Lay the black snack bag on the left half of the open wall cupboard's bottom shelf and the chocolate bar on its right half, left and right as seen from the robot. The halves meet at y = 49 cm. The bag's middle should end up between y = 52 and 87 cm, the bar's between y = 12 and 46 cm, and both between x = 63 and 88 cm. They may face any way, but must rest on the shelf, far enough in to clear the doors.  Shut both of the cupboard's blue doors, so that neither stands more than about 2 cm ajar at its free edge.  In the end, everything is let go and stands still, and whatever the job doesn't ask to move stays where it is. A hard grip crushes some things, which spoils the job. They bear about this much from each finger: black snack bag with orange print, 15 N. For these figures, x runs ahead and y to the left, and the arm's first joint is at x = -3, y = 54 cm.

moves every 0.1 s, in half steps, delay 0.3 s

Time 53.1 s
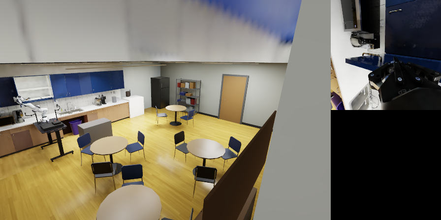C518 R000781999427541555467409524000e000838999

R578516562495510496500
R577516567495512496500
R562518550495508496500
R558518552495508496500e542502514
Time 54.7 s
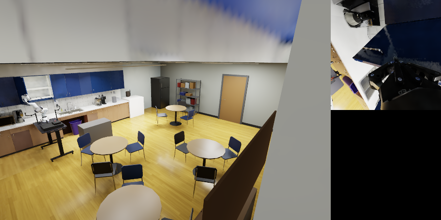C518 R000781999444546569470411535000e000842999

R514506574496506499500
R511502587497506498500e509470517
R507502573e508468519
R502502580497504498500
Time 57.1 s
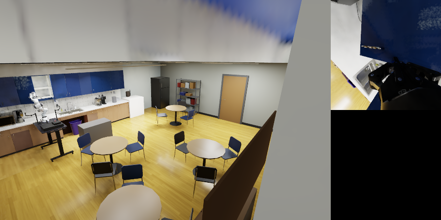C518 R000783999452552571471414543000e000816999

R440490578498490499500
R435490584498490499500
R442490569497490500500
R437490572497490500500
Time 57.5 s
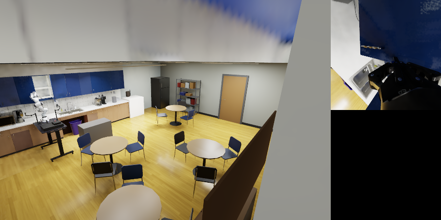C518 R000784999450552570469415542000e000809999

R433490574497488500500
R430490572497486500500
R422490576498484503500
R415492578498480503500
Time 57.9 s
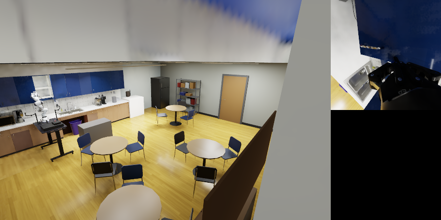C518 R000784999449552568467415541000e000803999

R422492559495482504500
R421494547495484504500
R421492537495488504500
R426490524496490505500
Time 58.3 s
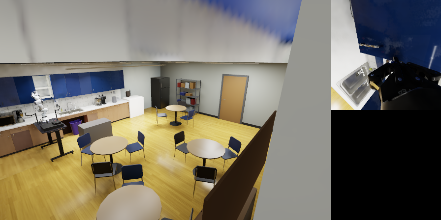C518 R000784999446552566464415538000e000797999

R434492517496492505500
R445492506496494505500
R454494497496494505500
R487494477496494505500
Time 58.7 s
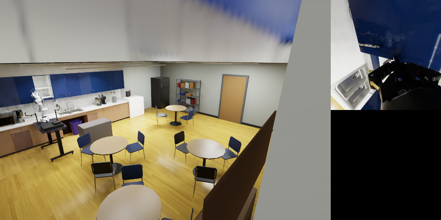C518 R000783999444553564463415538000e000793999

R518494461496496505500
R545496449496496505500
R543502447495494504500
R553510440493494502500
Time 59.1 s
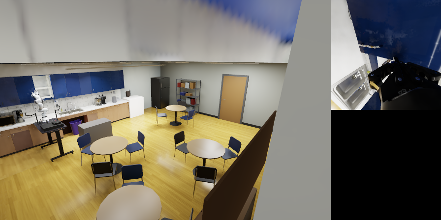C518 R000782999444552564463415538000e000793999

R560516438493494502500
R569518437494494501500
R553520445494494501500
R556520447493496502500
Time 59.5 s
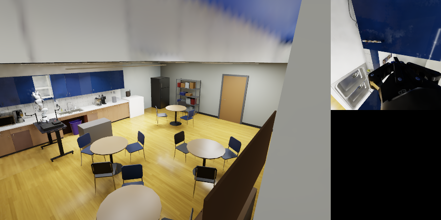C518 R000780999444552565464414537000e000796999

R559520452492496501500
R566520457492498501500
R554516463492496501500
R546516467493496502500
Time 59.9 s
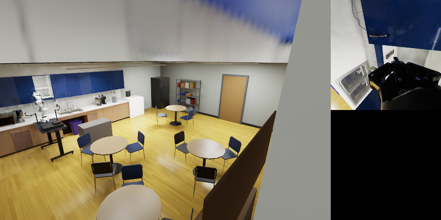C518 R000780999445552565464415537000e000800999

R538516474493496502500
R530516478492496501500
R525516481492496501500
R516514482494496501500
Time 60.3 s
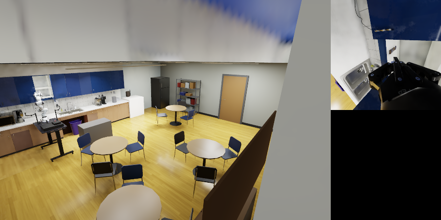C518 R000781999446553565465415539000e000805999

R511514483494496501500e507510490
R508514483494498501500
R507514485494498501500
R507512488494498501500
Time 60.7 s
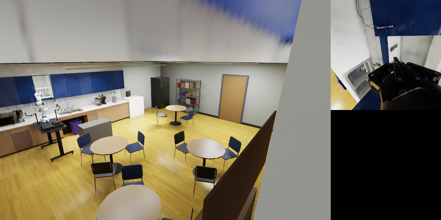C518 R000781999446553565465415540000e000807999

R509512489494498501500
R506512489494498501500
R500512490494498501500
R495512491494498501500
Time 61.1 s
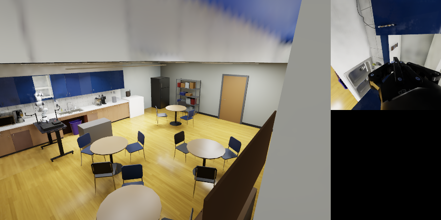C518 R000781999446553565465415540000e000808999

R492512491494496501500
R489512491494496501500
R490510493
R492506494
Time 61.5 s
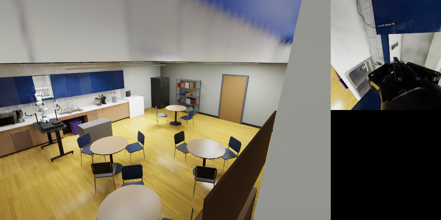C518 R000781999446554565465416541000e000808999

R494502495
R495500496
R497498498
R497498498
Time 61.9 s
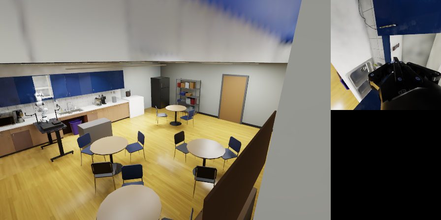C518 R000783999446555564465416542000e000808999

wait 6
R527500501498502499500
R557500501498504499500
R586498500497508498500
R606498503498510496500
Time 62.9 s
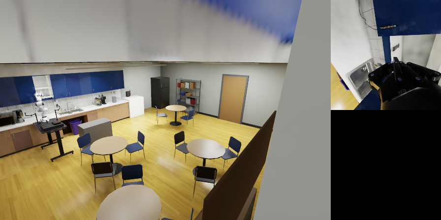C518 R000783999445555563465416542000e000809999

R614498502499510494500
R592500505501510496500
R592500505499510494500
R595502507499510494500
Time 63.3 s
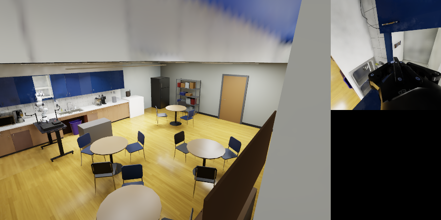C518 R000782999446556563466417545000e000811999

R605504510498512493500
R591502509499510494500
R592500508499510494500
R595500507499510494500
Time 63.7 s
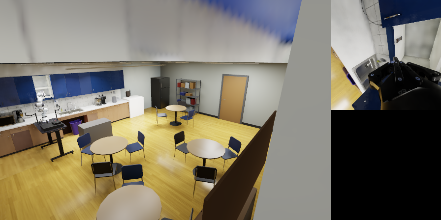C518 R000783999449557564467418546000e000814999

R607500509498512493500
R592498508499510494500
R595498507499512494500
R598500507498512493500
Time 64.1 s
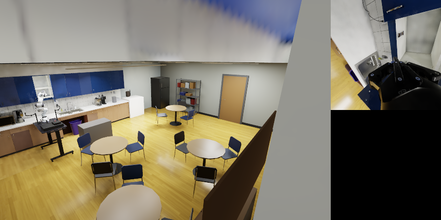C518 R000783999451558565468419548000e000817999

R608500507498512493500
R592500508498510493500
R594500509499510494500
R598500510499512494500
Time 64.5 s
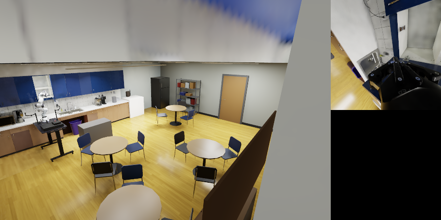C518 R000783999453559566469419550000e000818999

R608502510499512494500
R594502509499510494500
R594502512499510494500
R599502516501510496500
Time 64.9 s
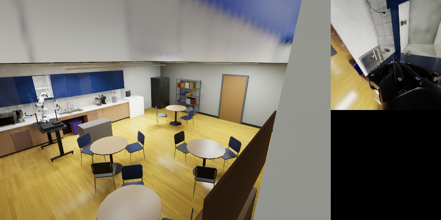C518 R000782999456559568470419551000e000819999

R608502517501510496500
R592502515501510496500
R593502523502508497500
R595502530504508498500
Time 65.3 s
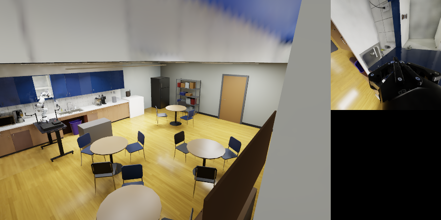C518 R000782999457558569471419551000e000820999

R604504539506508499500
R585502537506506499500
R578498552507506498500
R577496567508506499500
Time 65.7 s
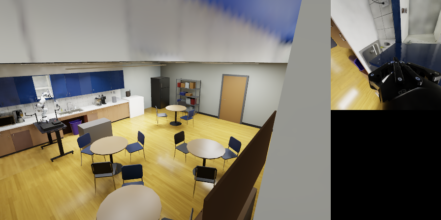C518 R000783999458556571473417549000e000821999

R583494579508506499500
R586496589507506500500
R588496593506504499500
R586494591507506498500
